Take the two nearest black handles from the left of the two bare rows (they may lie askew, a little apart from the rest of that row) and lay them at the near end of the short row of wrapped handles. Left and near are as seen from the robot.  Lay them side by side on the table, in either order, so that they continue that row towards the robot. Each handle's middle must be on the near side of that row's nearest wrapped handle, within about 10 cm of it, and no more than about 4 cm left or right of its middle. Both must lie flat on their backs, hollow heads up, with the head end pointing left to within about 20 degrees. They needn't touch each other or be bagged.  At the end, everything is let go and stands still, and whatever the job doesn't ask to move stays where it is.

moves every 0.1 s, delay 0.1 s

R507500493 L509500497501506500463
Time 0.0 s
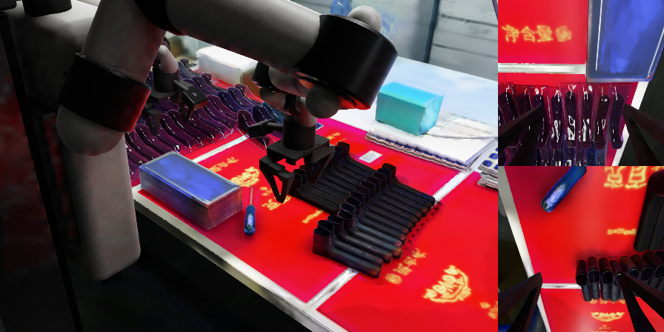C532 R522639440500600498570501571090e523549364 L455638506500600501432501427089e381551505

R513500486 L517502494502512500463
R527500473 L536502486503523500477
R537500466 L547503482505530501500
R542500459 L557502478506535501500e550503510
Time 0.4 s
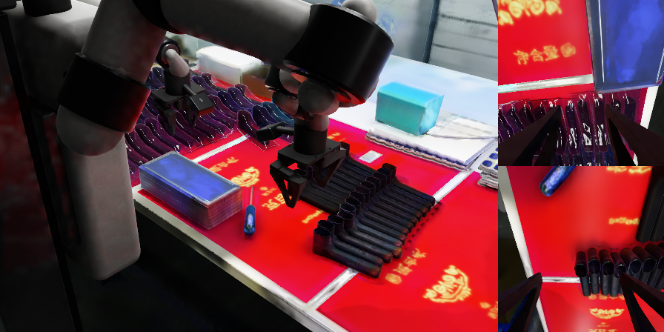C532 R531638432500600499569501572090e519545359 L467639502501600506415504448051e389553507

R541500458e480477482 L558503476506536500500e552501507
R536500463 L558502478507536500500
R532498469 L557503477507536500500
R522497482 L555507474507536501500
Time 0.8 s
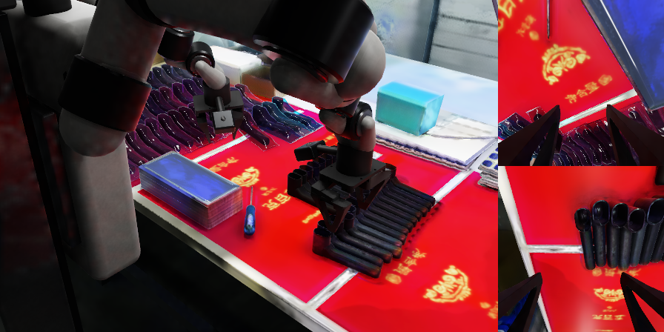C532 R545639417500600498570502572090e513538352 L491640493506599513400507497051e408556509

R515499487 L554508473507536501500
R506500493 L553508473507536501500
R501500497 L552508473506535501500
L546506477506529501500
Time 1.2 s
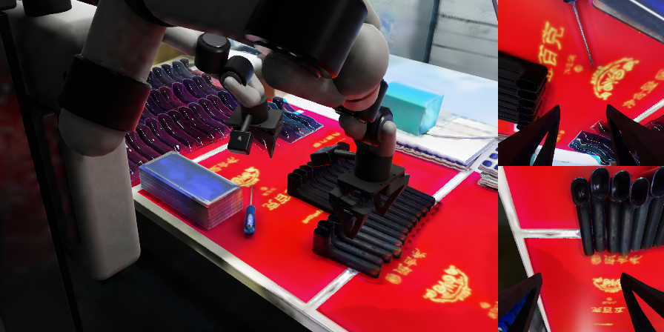C532 R549638414501600498570501571090e511537351 L511645483512598517411502546051e426560506

L541504480505525500500
L528503484503518499500
L519502490501511499500
L508501496500505500500
